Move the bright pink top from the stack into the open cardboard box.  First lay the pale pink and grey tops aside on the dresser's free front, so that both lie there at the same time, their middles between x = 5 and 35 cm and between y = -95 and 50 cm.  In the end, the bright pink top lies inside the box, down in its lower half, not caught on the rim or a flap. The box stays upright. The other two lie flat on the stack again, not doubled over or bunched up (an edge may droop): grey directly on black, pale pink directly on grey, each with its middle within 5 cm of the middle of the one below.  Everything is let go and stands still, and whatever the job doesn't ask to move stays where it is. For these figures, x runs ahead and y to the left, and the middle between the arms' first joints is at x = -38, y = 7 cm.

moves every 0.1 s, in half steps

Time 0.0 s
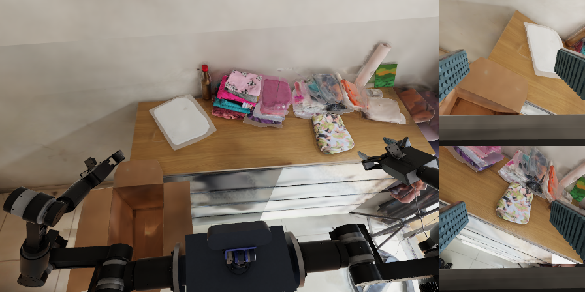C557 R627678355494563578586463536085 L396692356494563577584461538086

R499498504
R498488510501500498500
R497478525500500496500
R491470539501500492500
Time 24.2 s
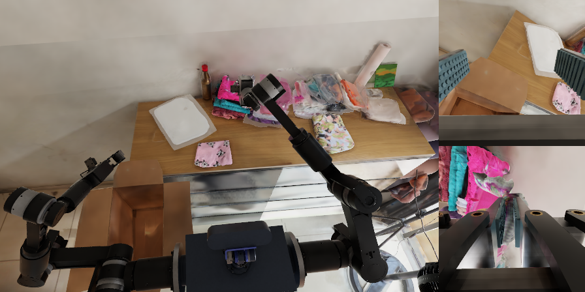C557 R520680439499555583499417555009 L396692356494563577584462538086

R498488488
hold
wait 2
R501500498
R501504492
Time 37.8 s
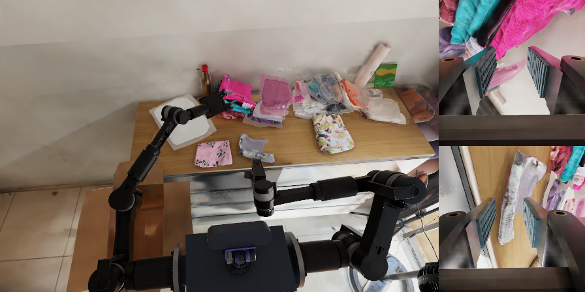C557 R536744376504560580503420560031 L514718455559542569461440570035

L505508509
L503506508
L504506506
L504506506
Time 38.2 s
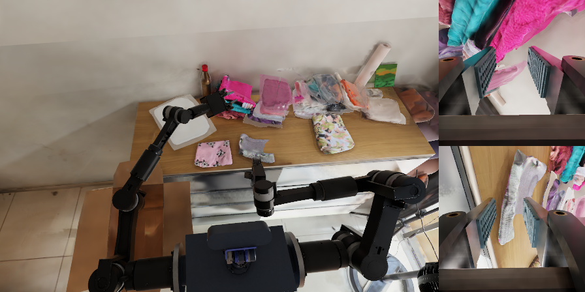C557 R536744376504560580503420560031 L515719457559542569461440570035

L502504505
L502504505
L503504503
L503504503
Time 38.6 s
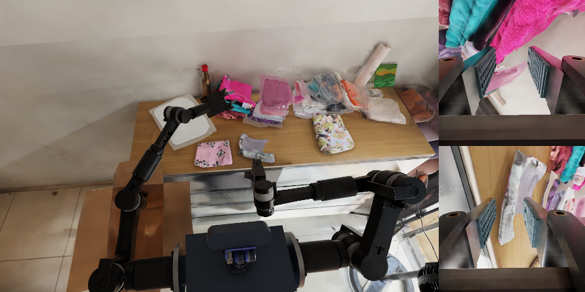C557 R536744376504560580503420560031 L515720458559542569461440570035

L503504503
L503504503
L501502503
L501502503
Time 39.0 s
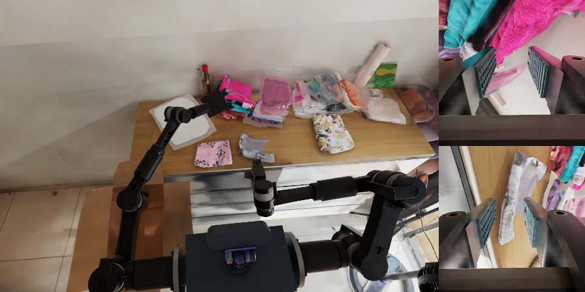C557 R536744376504560580503420560031 L516720459559542569461440570035

L502502505
L502504505
L503504503
L501504503
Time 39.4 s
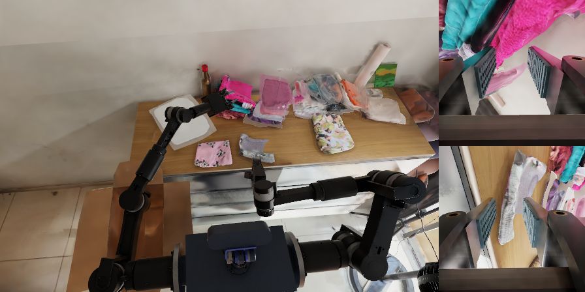C557 R536744376504560580503420560031 L516721460559542569461440570035

L501504503
L501502503
hold
hold
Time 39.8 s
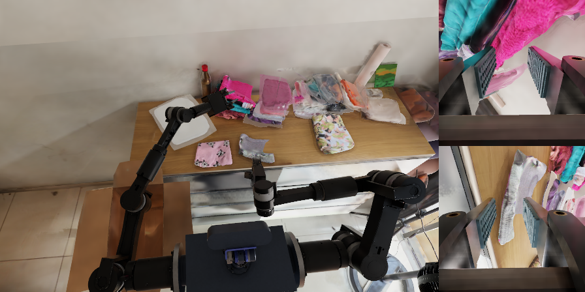C557 R536744376504560580503420560031 L516721460559542569461440570035

hold
hold
L500502500502500501464
L500502500502500501464
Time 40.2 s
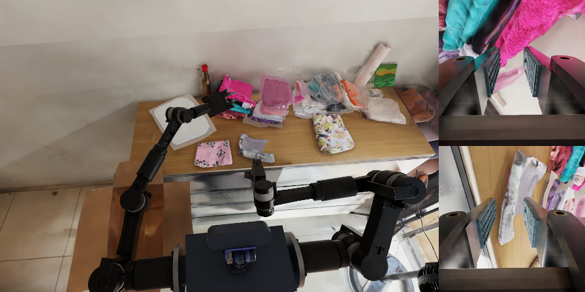C557 R536744376504560580503420560031 L517722460560542569462439570018

L500500500500500500474
L500498500500500500489
L500500500500500500490
L500500500500500500490
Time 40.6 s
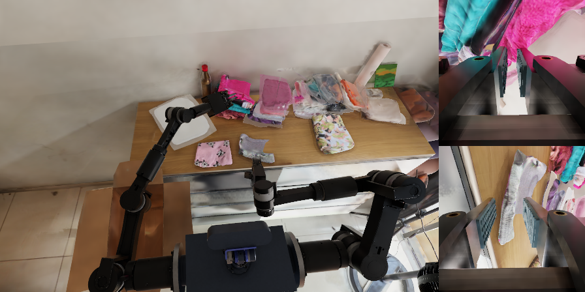C557 R536744376504560580503420560031 L516722460559542569462439570010

L500500500500500500490
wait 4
L495460491
L490420483
L479402477
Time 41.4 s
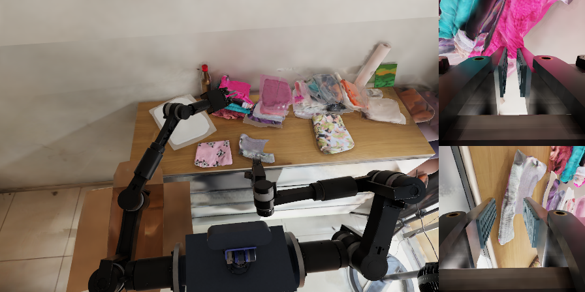C557 R536744376504560580503420560031 L515712458559542569462440570010

L473406470
L466410465
L463416462
L460416460
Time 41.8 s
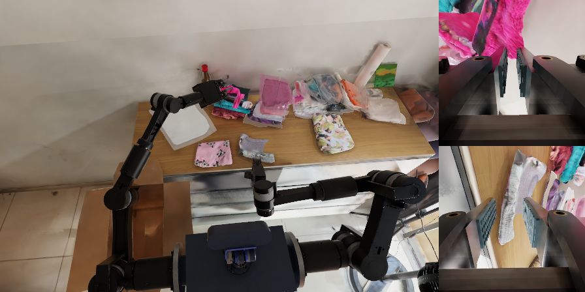C557 R536744376504560580503420560031 L508694450559542569462440570010

L459416458
L459416458
L460416459
L476450478
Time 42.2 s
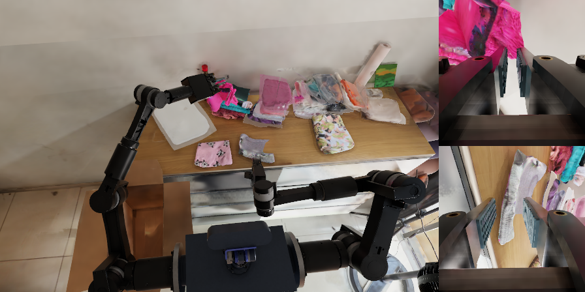C557 R536744376504560580503420560031 L500678442559542569462440570010

L491484494
hold
hold
hold
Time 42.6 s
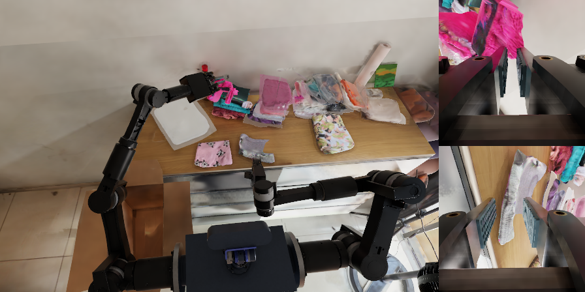C557 R536744376504560580503420560031 L500677441559542569462439570010

hold
hold
hold
hold
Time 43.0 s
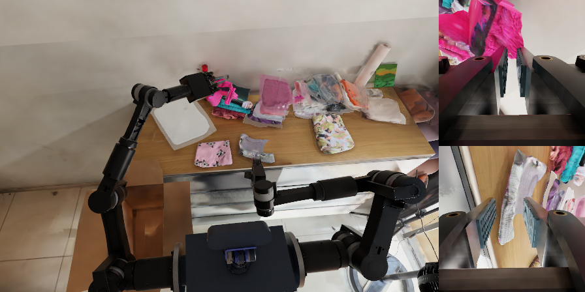C557 R536744376504560580503420560031 L500677441559542569462439570009

hold
hold
hold
hold
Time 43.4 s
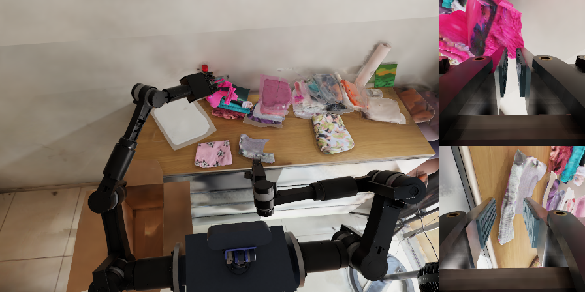C557 R536744376504560580503420560031 L500677441559542569462439570009

hold
hold
hold
hold
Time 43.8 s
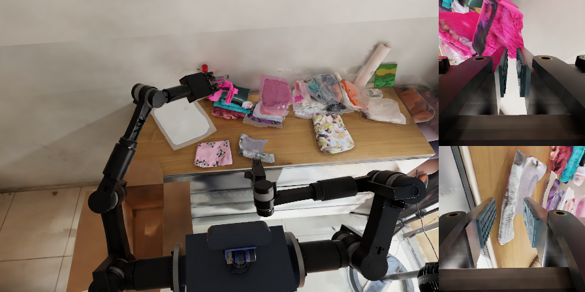C557 R536744376504560580503420560031 L500677441559542569462439570009

hold
hold
hold
hold
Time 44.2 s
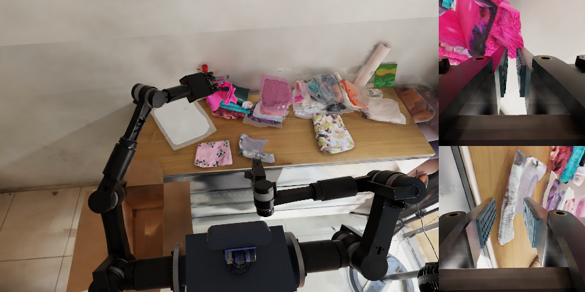C557 R536744376504560580503420560031 L500677441559542569462439570009

hold
hold
hold
hold
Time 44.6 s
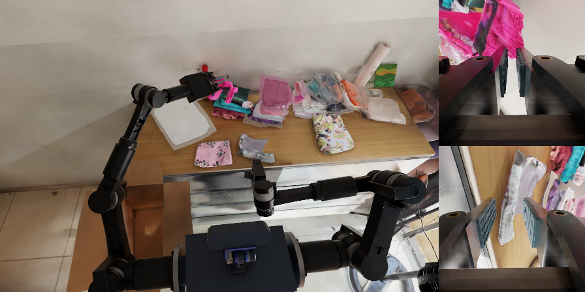C557 R536744376504560580503420560031 L500677441559542569462439570009

hold
hold
hold
hold
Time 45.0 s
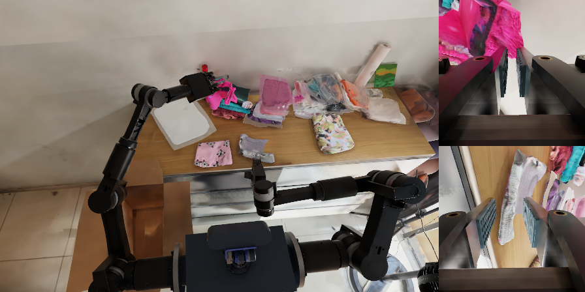C557 R536744376504560580503420560031 L500677441559542569462439570009

hold
hold
hold
hold
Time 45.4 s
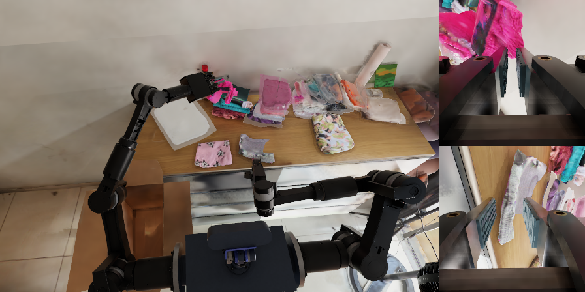C557 R536744376504560580503420560031 L500677441559542569462439570009

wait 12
L495498496
L481494484496502500492
L459488467492500503492
L440482446490498505492
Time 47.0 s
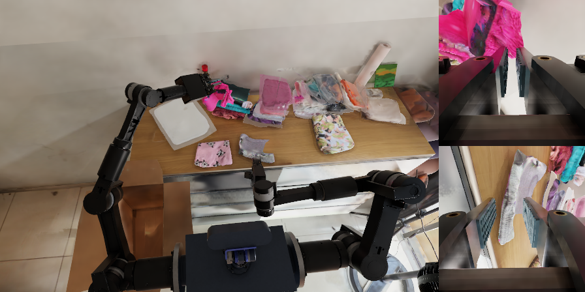C557 R536744376504560580503420560031 L494676436559546567463442573009

L419480427488498504492
L400482409483496504492
L389484390481494505492
L379490371482492508492
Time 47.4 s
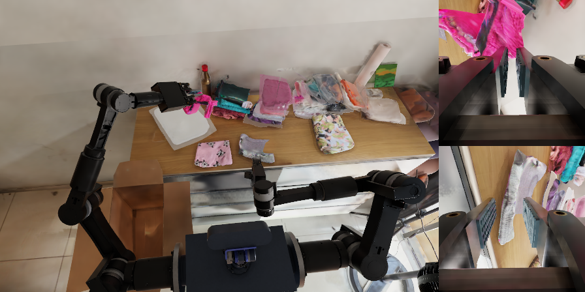C557 R536744376504560580503420560031 L474674415554557562462450578009

L370500356481490510492
L364514343479490509492
L364526333479488509492
L368540328479484509492
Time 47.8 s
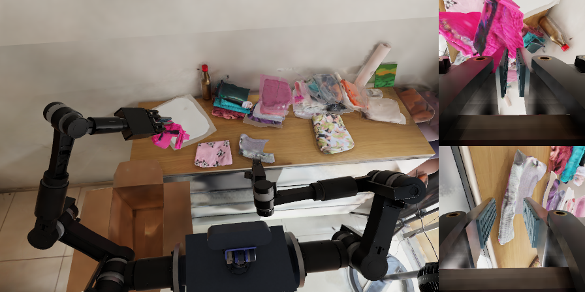C557 R536744376504560580503420560031 L446678381544570556458460582009

L373552330480484512492
L380564335480484512492
L392570344483482510492
L406574356486482509492
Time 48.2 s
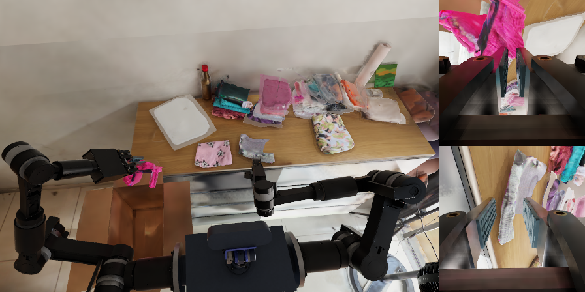C557 R536744376504560580503420560031 L422693347531580551451468581008

L418576371486482508492
L430572389488484508492
L444562407491486507492
L459552428493488506492
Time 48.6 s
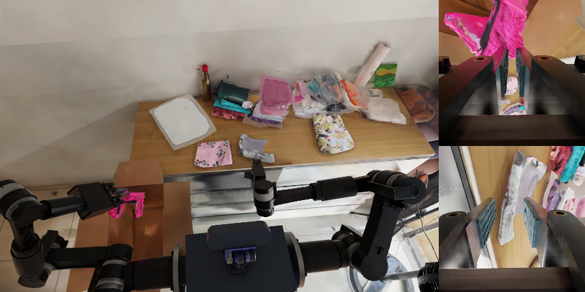C557 R536744376504560580503420560031 L409707325521586546443472577008

L472540450496490505492
L483522472497494501492
L494508489
hold
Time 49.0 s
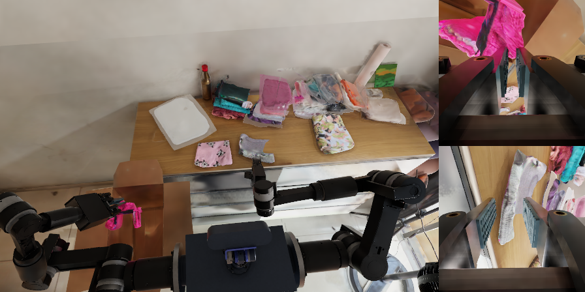C557 R536744376504560580503420560031 L405711320518587546441472576008

hold
hold
hold
hold
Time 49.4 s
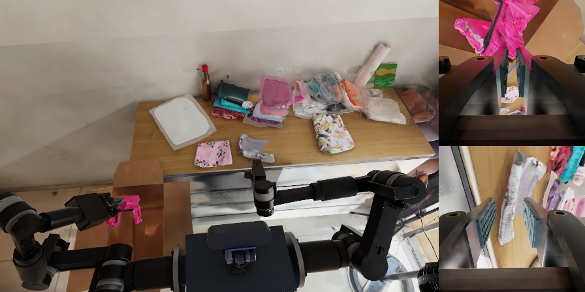C557 R536744376504560580503420560031 L405711320518587546441472576008

hold
hold
hold
hold
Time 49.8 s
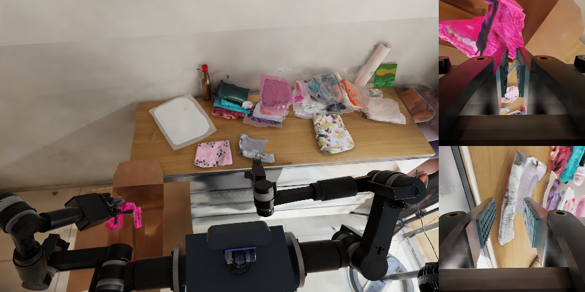C557 R536744376504560580503420560031 L406711320518587546441473576008

hold
hold
L499504502497500501492
L501518509493498502492
